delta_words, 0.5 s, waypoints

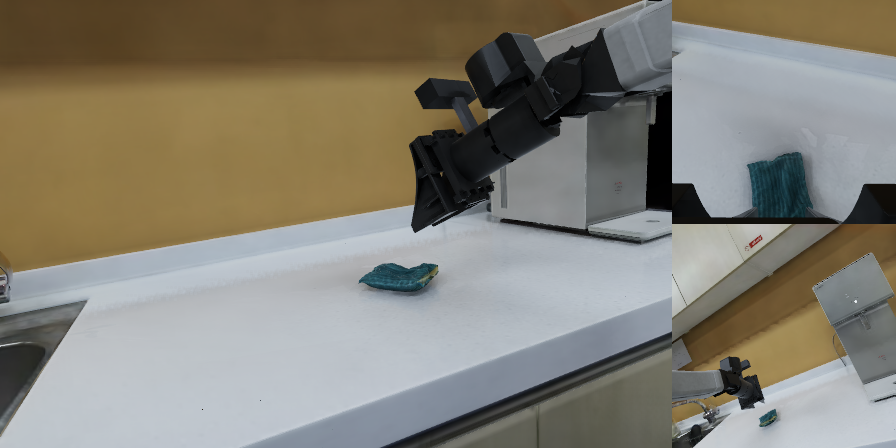R 117 111 549, -61 45 65, 73 1 69, 41. Camera 211, -2 18 98, 99 10 0

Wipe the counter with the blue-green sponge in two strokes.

R left 33 down 9 away 34 tipaway 9 tipleft 8 open 1
